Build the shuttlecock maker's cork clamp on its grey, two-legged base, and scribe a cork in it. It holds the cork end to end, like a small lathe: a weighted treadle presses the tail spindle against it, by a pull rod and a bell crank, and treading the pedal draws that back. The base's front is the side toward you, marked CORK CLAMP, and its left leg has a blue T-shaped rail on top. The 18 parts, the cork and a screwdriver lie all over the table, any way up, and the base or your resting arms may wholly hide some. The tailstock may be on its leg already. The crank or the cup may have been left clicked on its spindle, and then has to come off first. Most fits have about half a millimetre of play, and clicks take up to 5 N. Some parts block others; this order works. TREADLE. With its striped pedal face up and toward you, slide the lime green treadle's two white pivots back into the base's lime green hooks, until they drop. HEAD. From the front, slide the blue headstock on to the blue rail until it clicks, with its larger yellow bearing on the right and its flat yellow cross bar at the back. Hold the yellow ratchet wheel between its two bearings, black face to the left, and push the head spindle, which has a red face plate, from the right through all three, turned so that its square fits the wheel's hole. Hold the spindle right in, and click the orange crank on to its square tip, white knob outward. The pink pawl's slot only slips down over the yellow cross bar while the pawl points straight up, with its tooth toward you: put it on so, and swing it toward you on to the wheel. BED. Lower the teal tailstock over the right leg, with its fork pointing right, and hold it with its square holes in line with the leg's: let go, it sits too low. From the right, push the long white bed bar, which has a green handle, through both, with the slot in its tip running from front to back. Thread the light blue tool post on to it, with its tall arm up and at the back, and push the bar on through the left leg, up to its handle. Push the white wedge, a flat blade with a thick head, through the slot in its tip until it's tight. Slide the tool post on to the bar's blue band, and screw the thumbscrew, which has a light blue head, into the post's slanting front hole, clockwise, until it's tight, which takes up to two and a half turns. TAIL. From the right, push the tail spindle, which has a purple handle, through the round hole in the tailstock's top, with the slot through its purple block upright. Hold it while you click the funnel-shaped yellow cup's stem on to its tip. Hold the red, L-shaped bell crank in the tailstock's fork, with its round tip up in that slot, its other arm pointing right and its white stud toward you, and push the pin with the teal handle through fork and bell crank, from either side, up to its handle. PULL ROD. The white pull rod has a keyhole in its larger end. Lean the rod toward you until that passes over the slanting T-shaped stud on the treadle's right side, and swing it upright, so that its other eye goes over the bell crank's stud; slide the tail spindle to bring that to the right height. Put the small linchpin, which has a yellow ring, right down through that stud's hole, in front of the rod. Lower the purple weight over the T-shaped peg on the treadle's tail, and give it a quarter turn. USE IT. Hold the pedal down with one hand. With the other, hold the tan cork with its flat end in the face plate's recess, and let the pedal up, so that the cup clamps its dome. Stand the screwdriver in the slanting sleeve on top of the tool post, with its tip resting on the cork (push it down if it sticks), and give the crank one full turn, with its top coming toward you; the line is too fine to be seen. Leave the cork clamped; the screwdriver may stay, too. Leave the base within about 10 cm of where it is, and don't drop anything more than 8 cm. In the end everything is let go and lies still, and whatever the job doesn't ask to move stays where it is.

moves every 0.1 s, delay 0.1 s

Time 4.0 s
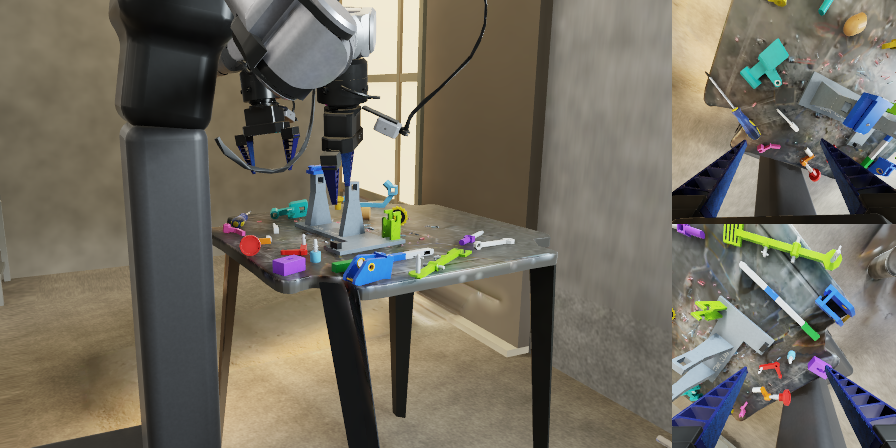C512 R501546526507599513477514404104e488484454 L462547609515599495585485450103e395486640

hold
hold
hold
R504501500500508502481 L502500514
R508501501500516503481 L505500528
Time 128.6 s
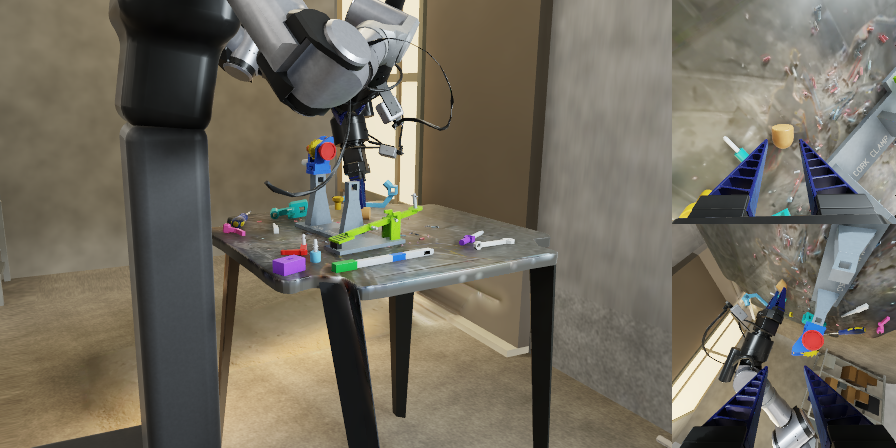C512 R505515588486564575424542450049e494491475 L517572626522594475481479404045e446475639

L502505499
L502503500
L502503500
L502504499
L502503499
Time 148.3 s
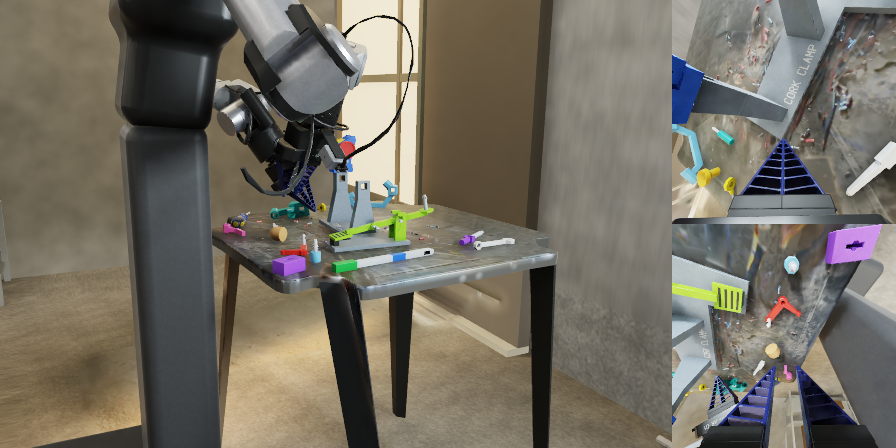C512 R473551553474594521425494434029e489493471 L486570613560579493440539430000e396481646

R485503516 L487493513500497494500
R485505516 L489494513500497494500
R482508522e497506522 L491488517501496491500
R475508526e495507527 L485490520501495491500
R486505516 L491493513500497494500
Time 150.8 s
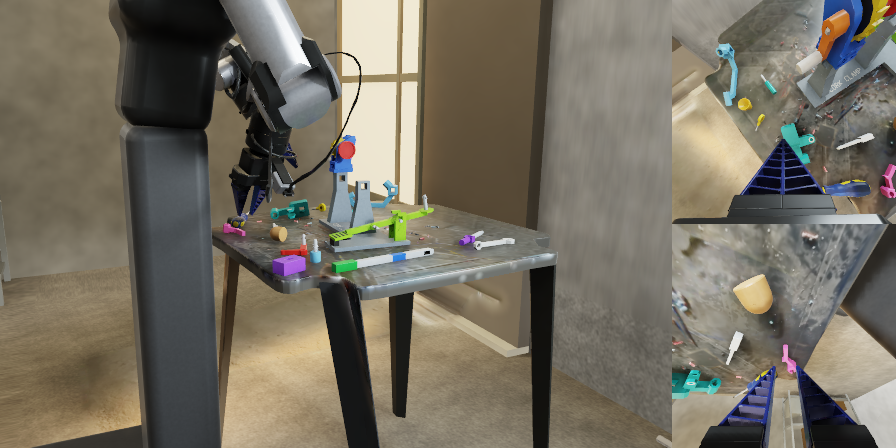C512 R448567582474594521426494433029e483499501 L476547635557582495480509402000e387449657

L502500496499499503500
L502499495499499503500
L502499495
L500500497
hold
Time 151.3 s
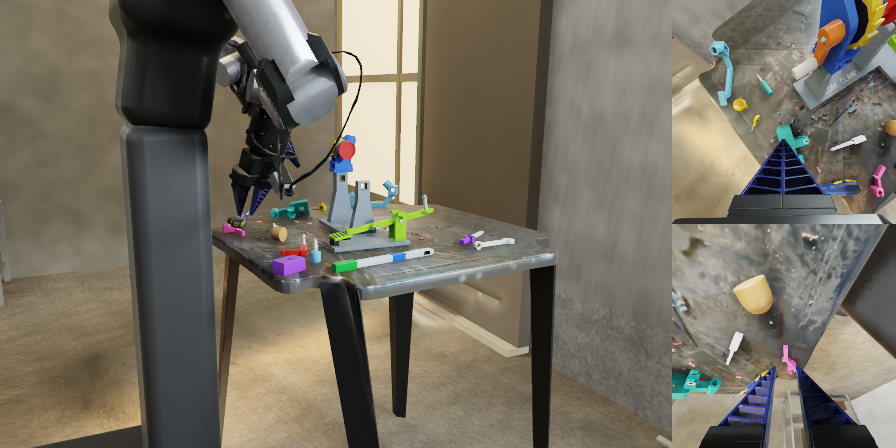C512 R448567582474594521426494433029e485498501 L477546633555584494481506402000e389450658

hold
hold
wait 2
R498506502
R496513503
R495516503501499501500
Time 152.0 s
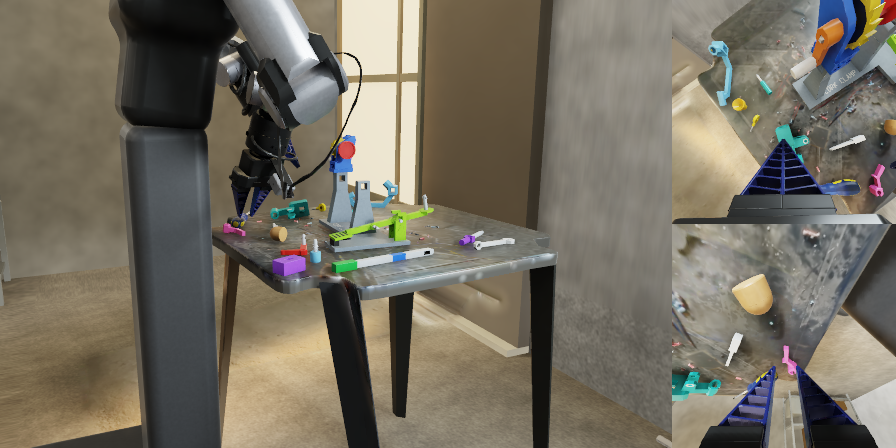C512 R448569582474594521426494433029e486498502 L477546633554584494480506402000e389450658

R496514502
R496510501
R496508502
R497507501e503498505
R498506501e504497505
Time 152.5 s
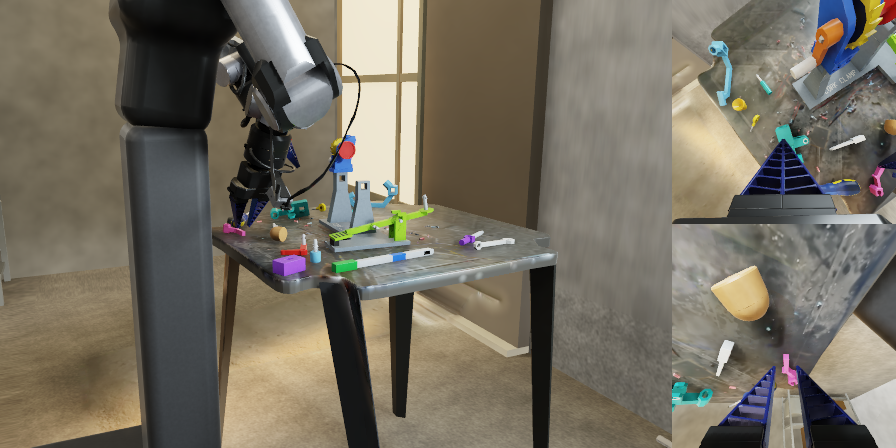C512 R446574584473594522426494433029e484498503 L477546633554584494480506402000e389450658

R499506501
R498506501
R497506502
R498504501
hold
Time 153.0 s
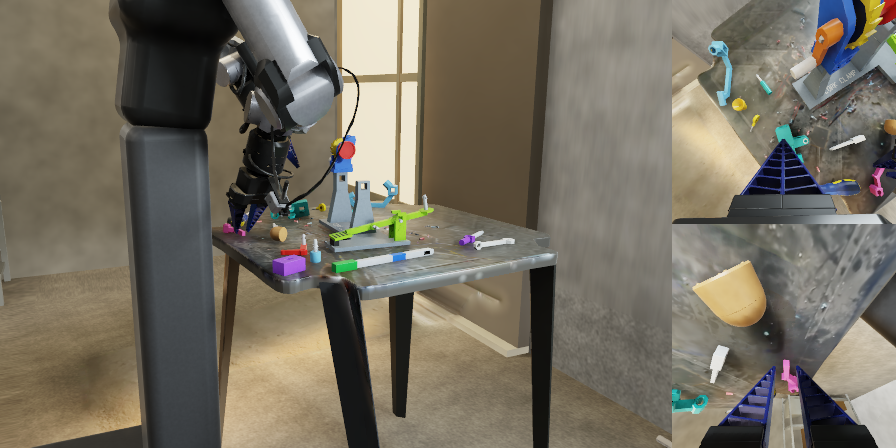C512 R445577584473594522426494433029e484498504 L477546633554584494480506402000e389450658

Re504497503
R499500500500500500471e504497503
R502500500500500499471
R501500500500500500485
R500500500500500500495
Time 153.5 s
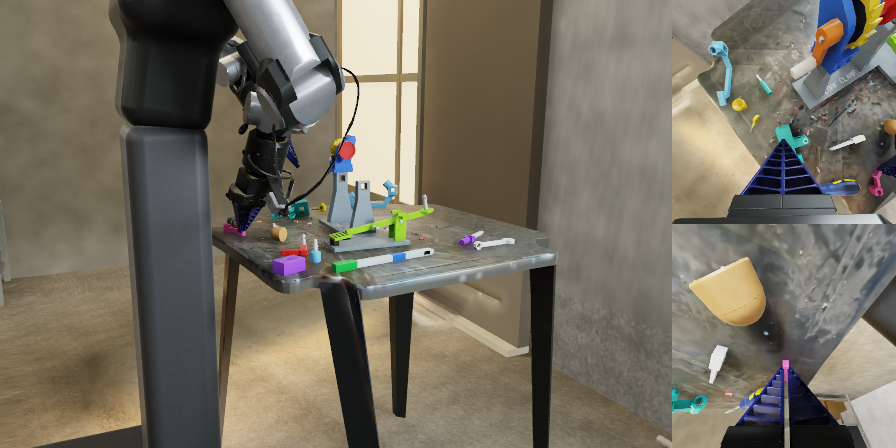C512 R445577584473594522426494433007e485498505 L477546633554584494480506402000e389450658

R500500500499500500495
R500500500500500500495
hold
hold
hold
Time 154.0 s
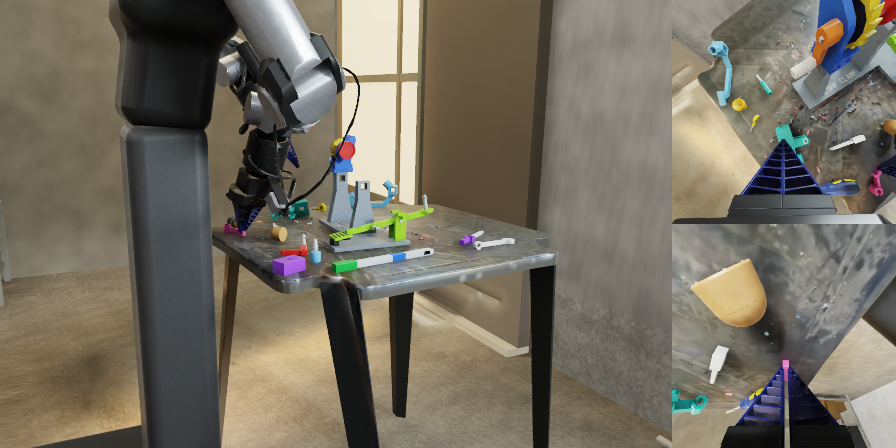C512 R445578584473594522426494433006e485497505 L477546633554584494480506402000e389450658

hold
R499488500 L497500509496493501500
R499477500 L493500517492485501500
R504470508505499498495 L490500526491483501500
R509470514509498497495 L488501527491483501500
R513472519514496496495 L490501527492483501500
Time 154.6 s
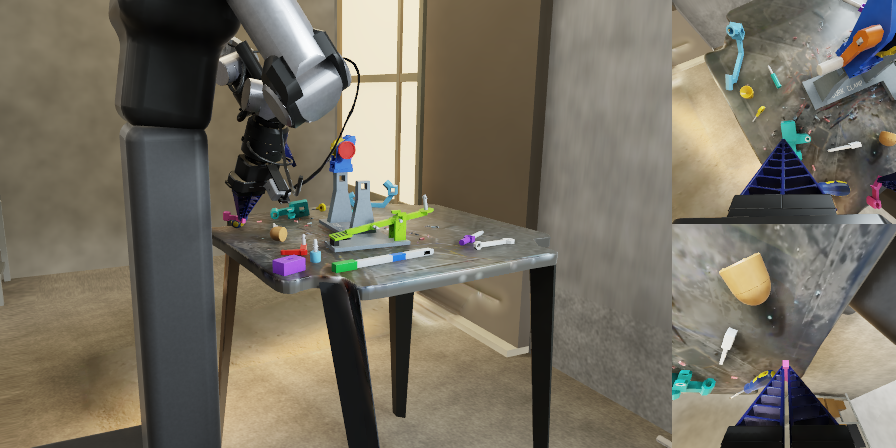C512 R446569585474593525427498432006e488496503 L474546639554584495500494400000e387446658

R516473523517495495495 L490501523492483501500
R510484514511497497495 L495500514496490501500
R510483514511497496495 L498500505499497500500
R514477518514496495495
R510482514510497497495
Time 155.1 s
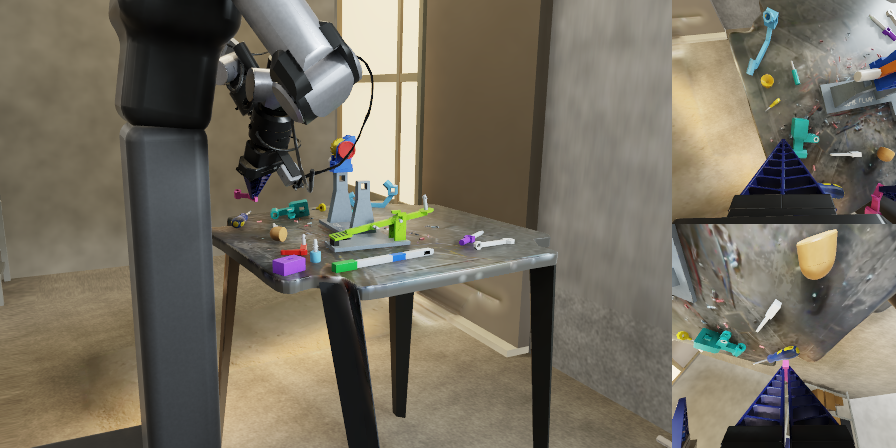C512 R452558594479587544432520429006e492494498 L471547646554584497518486403000e386442658

R512481513511497496495
R515475516514496494495
R513480513511498495495
R512478513511497495495
R515474514513496494495
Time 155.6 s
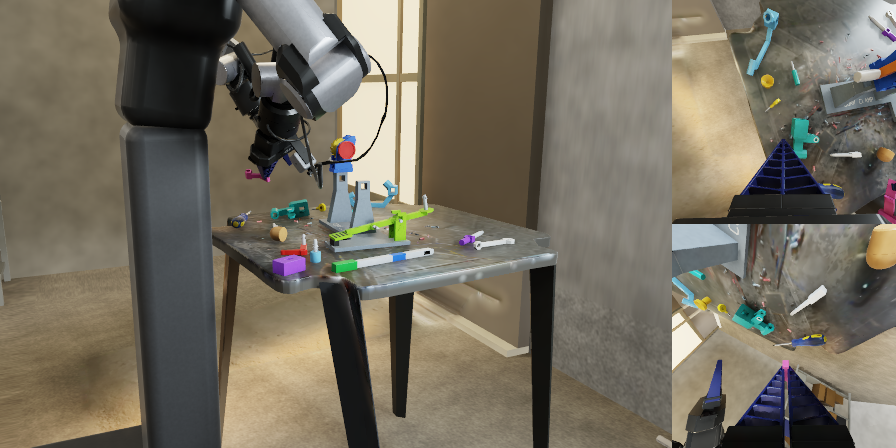C512 R458549600483579559438537431006e495492494 L471546647554584497518486403000e386442658

R514478512511498495495
R514477511511498495495
R516472513513496493495
R514477511511497494495
R513476511511497494495e500500493
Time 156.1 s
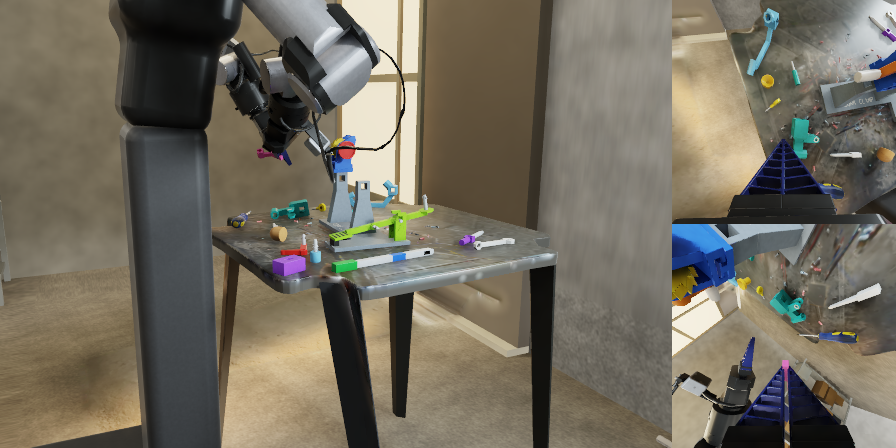C512 R466536607487566574448559438006e498490490 L471546647554584497518486403000e386442658

R516471512512497492495e500499492
R514476510510498495495
R513476509510497494495
R516472511512497491495
R514476509510498493495
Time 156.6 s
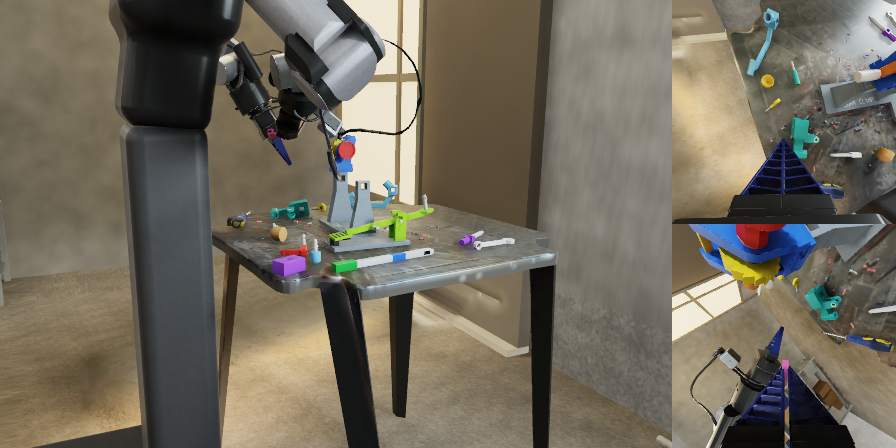C512 R473524612489552585459576449006e500488487 L471546647554584497518486403000e386442658

R512476508510497493495
R515471510512496490495
R513478508509497492495
R513479507509497492495
R515473509512496489495e506493499
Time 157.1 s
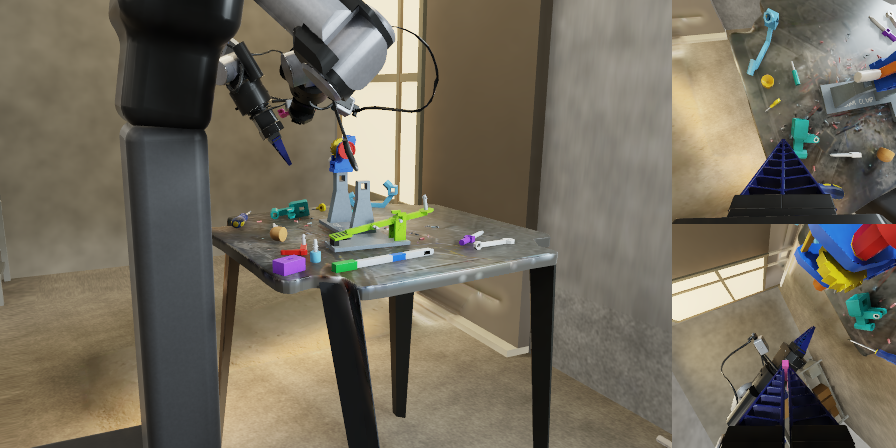C512 R478513616490538592472587461006e504484485 L471546647554584497518486403000e386442658

R512481507508498492495e503496500
R512481506508498492495
R514474508511496488495
R517472509512495486495
R515474508512495485495
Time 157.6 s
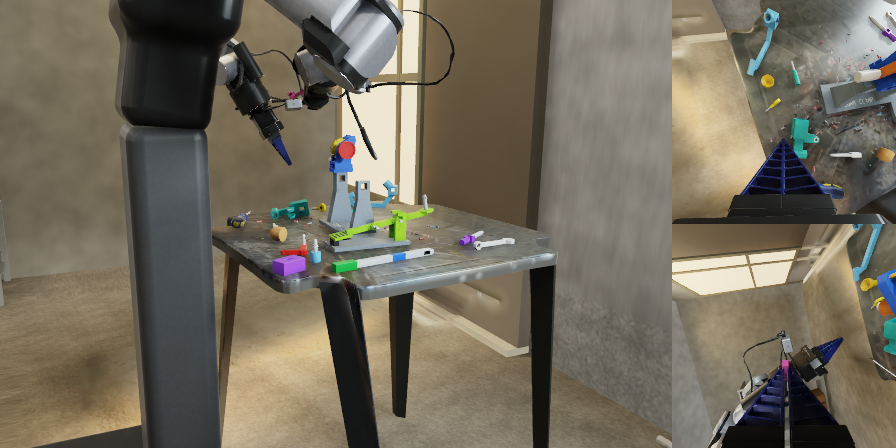C512 R485499620489521597493597478006e508479486 L471546647554584497518486403000e386442658

R515477507511495485495
R514478506511494485495
R514481505510494484495
R513485504509494483495
R513488503508494483495
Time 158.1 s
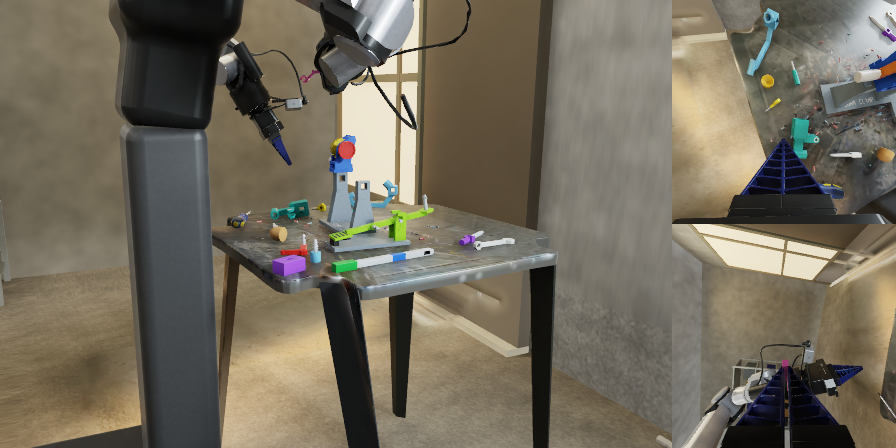C512 R491489622483506598518598497006e514471488 L471546647554584497518486403000e386442658

R513490503508494483495
R513494502507494483495
R513497501506494483495
R514502499504493483495
R515507498503492482495
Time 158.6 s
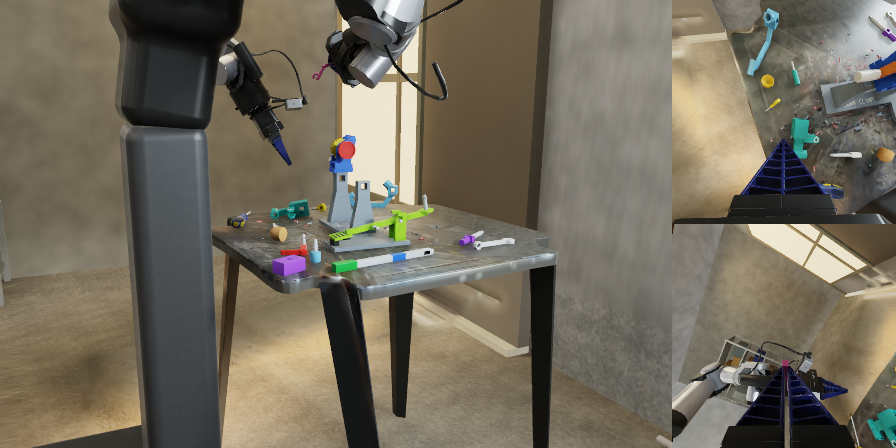C512 R497484623470500595549586515006e518462493 L471546647554584497518486403000e386442658

R517513496502492482495
R517517494501493482495
R519523491500493483495
R520527489498492484495
R515520493498495490495
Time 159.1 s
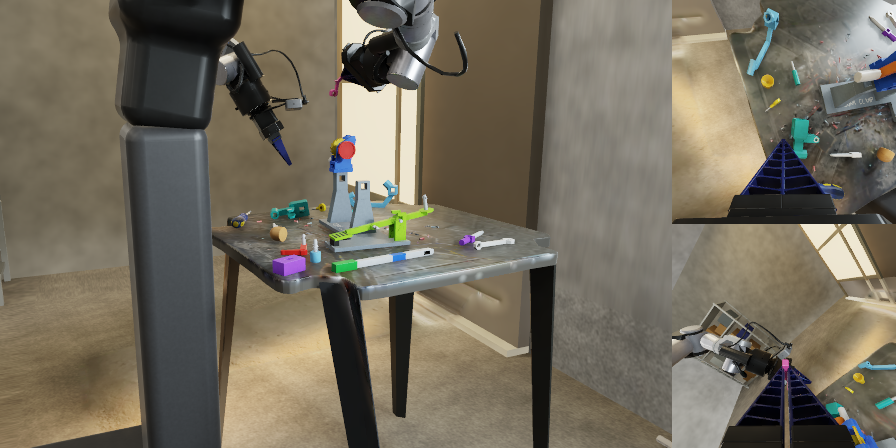C512 R504493619457510590570567526006e519456499 L471546647554584497518486403000e386442658

R513518493498496492495
R512521491497496492495
R515521491497497492495
R509513494498497494495
R505512497499499497495
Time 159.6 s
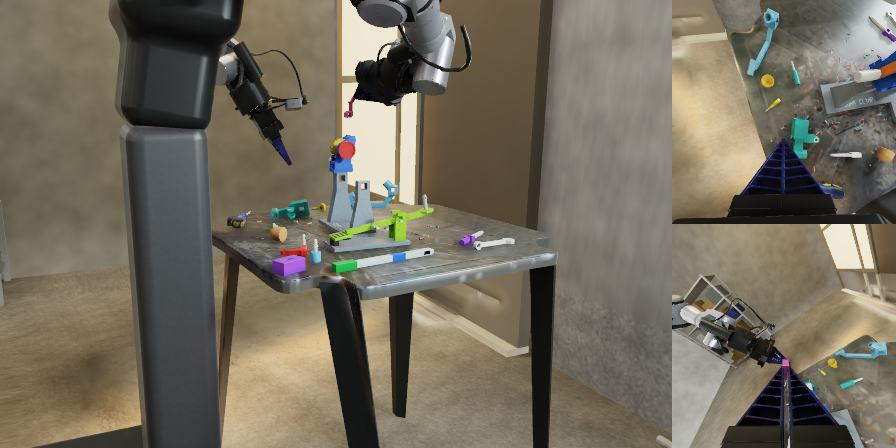C512 R511504615453521586577558528006e519456503 L471546647554584498518486403000e386442658

R502511499
R501513499
R501508500
R501506500
R500505500
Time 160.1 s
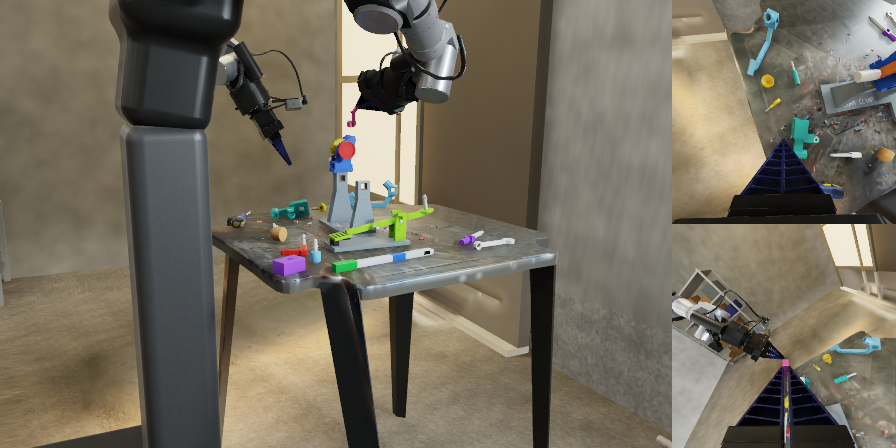C512 R512509614453522585577557528006e518458505 L471546647554584497518486403000e386442658

R500506500
R500506500
R500506500
R500506500
R500504499
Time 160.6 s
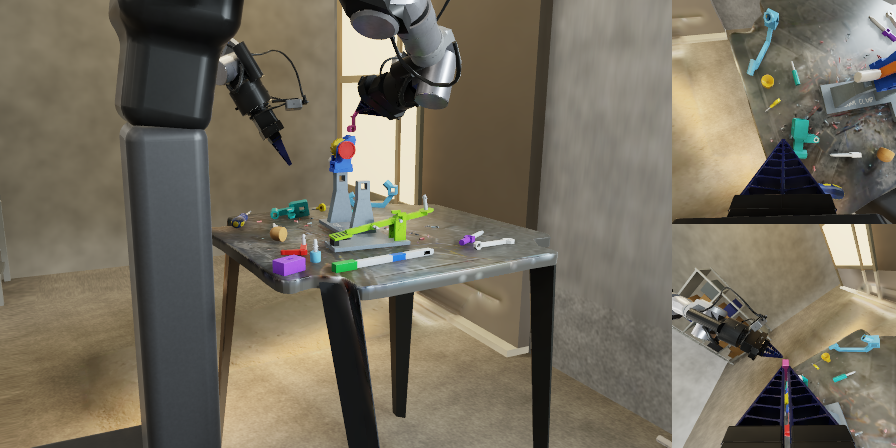C512 R512511614453522585577557528006e517460506 L471546647554584498518486403000e386442658

R500502499
hold
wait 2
L504491490496501502500
L509482480491502504500
L516471471490503504500
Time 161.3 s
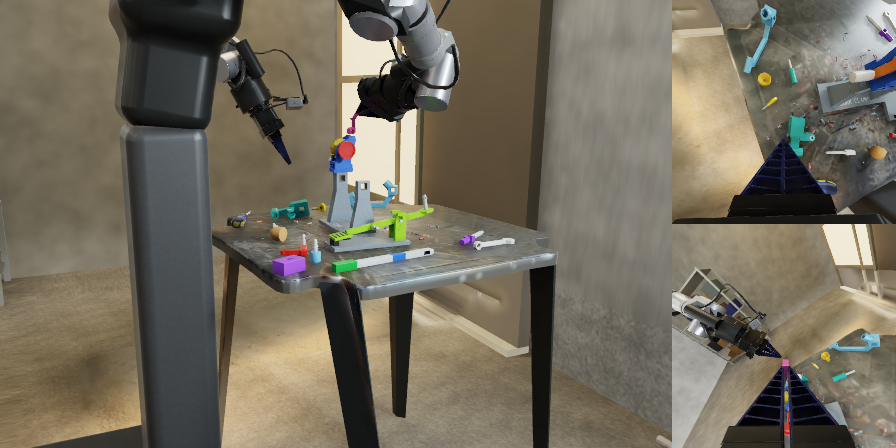C512 R512512614453522585577557528006e517461506 L471544644552585493518481403000e388440658

L517467466490502504500
L518465463490503504500
L518465463490503504500
L519464464491503504500
L518464463490503504500
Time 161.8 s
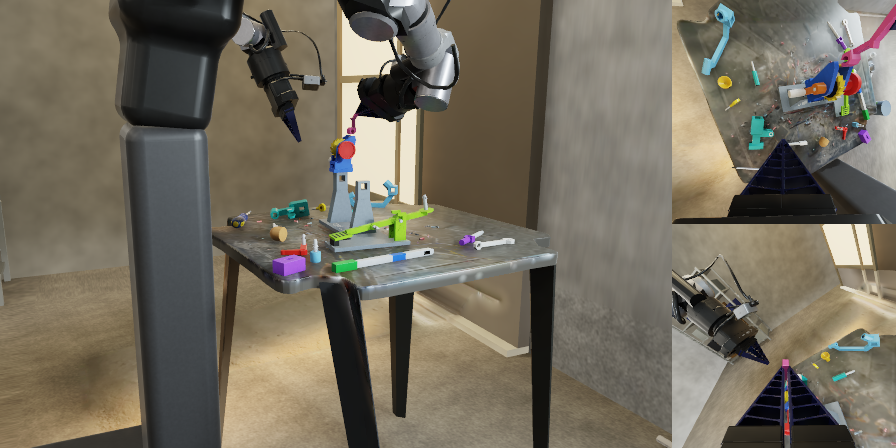C512 R512512614453522585577557528006e517461506 L478530628544587477518467407000e394434660

L518465464489503505500
L517467466488503506500
L512480482493502503500
L506493496
hold
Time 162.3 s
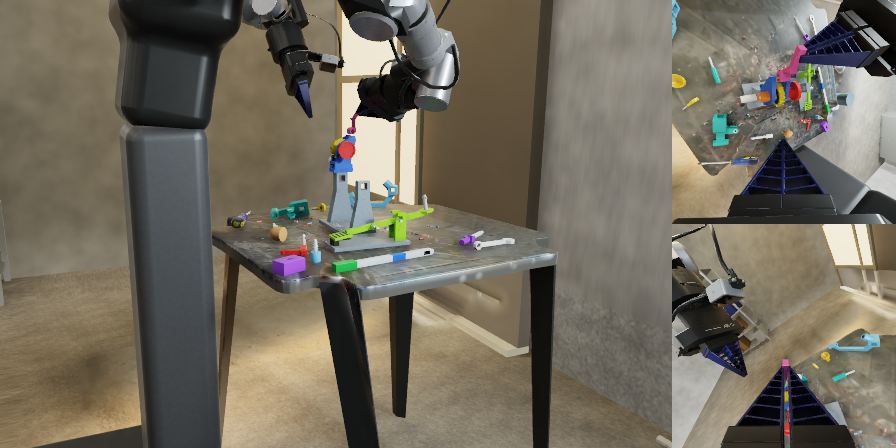C512 R512512614453522585577557528006e517461506 L485515612535585460518452414000e403441662

hold
hold
R500501500499499499495
R500501499
hold
hold
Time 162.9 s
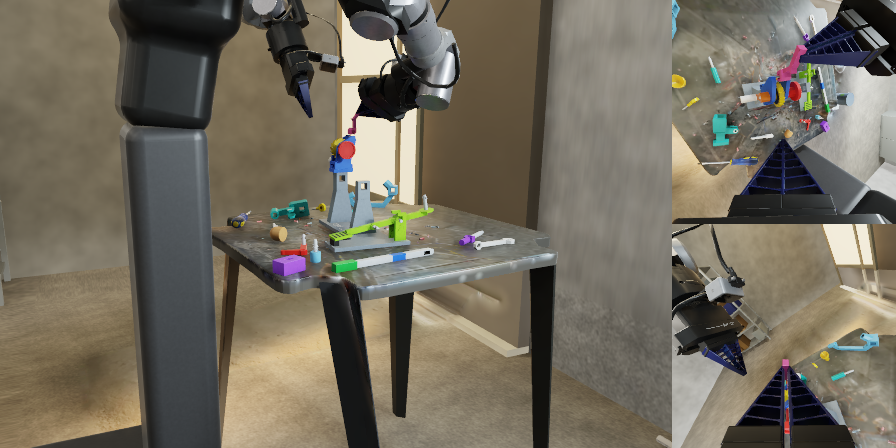C512 R512512614453523585578556528006e517461506 L485515612535585460517452414000e403441662

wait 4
R499500500
R499500500500499501495
hold
hold
hold
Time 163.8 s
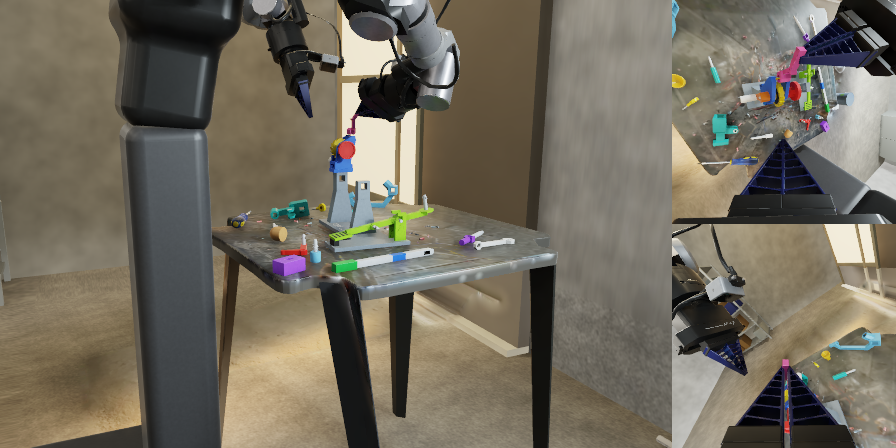C512 R512513614452523585577557529006e517461507 L485515612535585460517452414000e403441662

hold
R500503500
R500505500
R499507500
R500507499
R500505499
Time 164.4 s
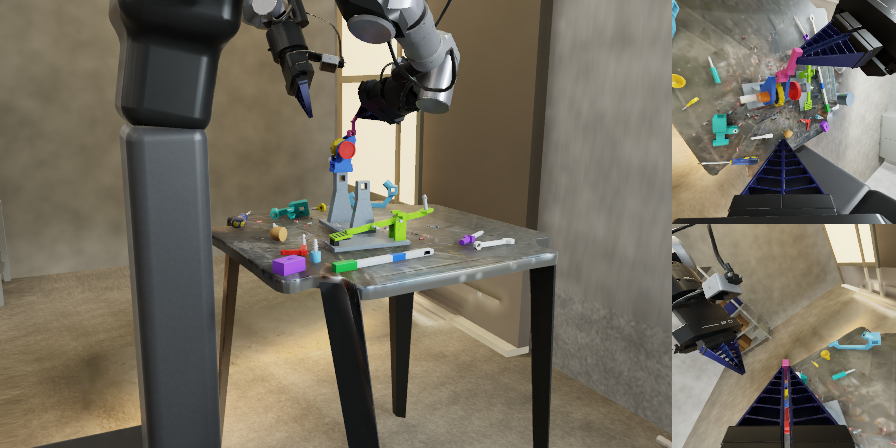C512 R512514614452523585577557529006e516462508 L485515612535585460517452414000e403441662

R500502499
hold
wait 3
R500504500
R500506500
R499505500
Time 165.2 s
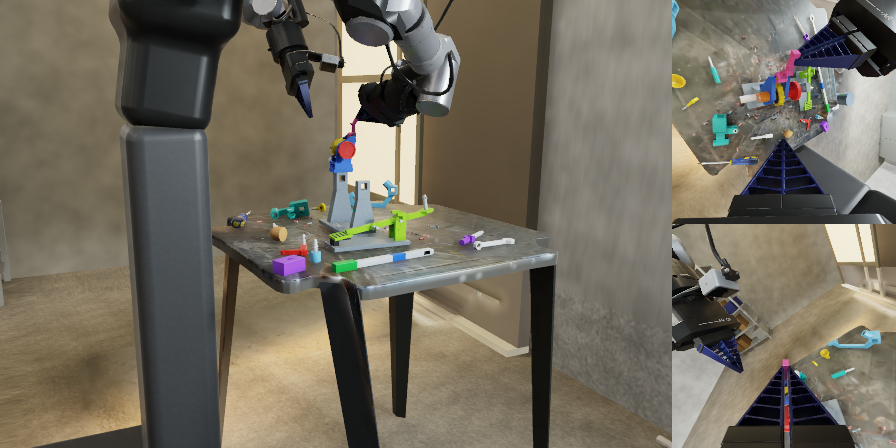C512 R512515614452523584577557529006e515463509 L485515612535585460517452414000e403441662

R500502500
hold
hold
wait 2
R497499499503500493495
R494498498505500486495
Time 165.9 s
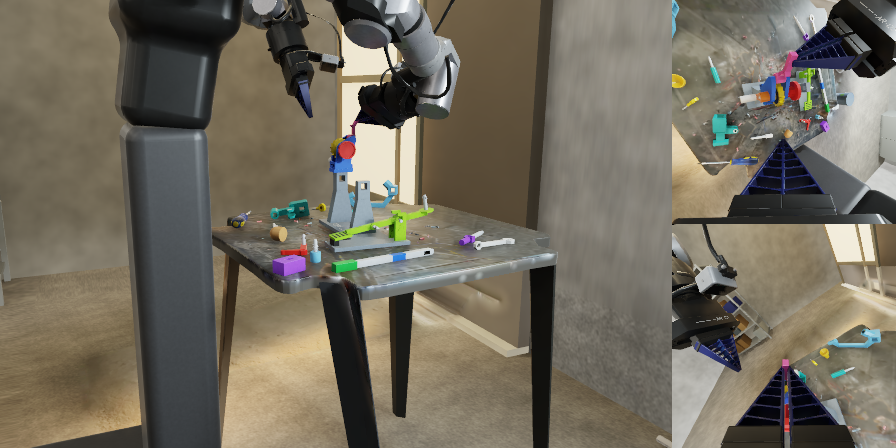C512 R512516614452523585578555529006e515463508 L485515612535585460517452414000e403441662

R492498497506500484495
R491498497507500483495
R491499497507500483495
R491499497506500484495
R491500497506500484495
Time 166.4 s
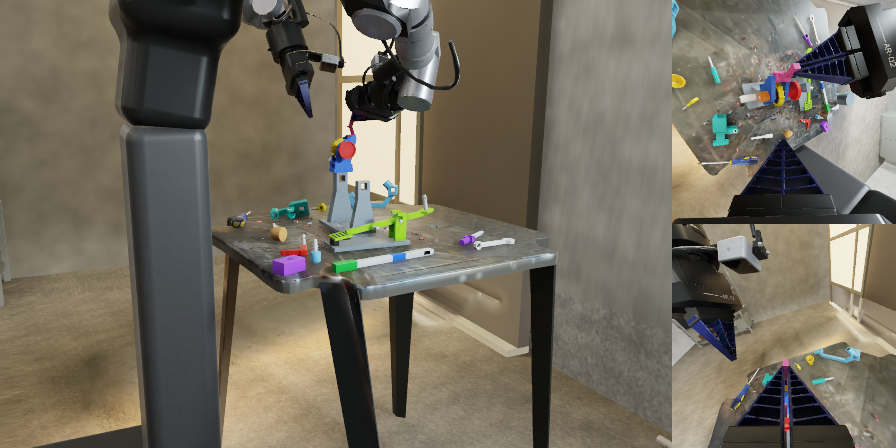C512 R509516613460527588591525534006e518461497 L485515612535585460517452414000e403441662

R491501497507500483495
R492501497507500483495
R492502496506500484495
R492502497506500484495
R492502497506500484495
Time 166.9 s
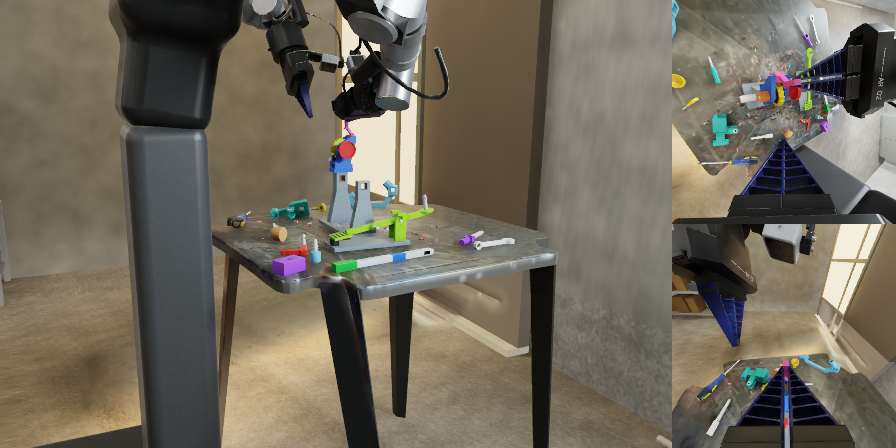C512 R505516612469528591593490535006e517464488 L485515612535585460517452414000e403441662

R493503497507500484495
R493504497507500483495
R494504497506500484495
R494504497506500484495
R496503498504501491495
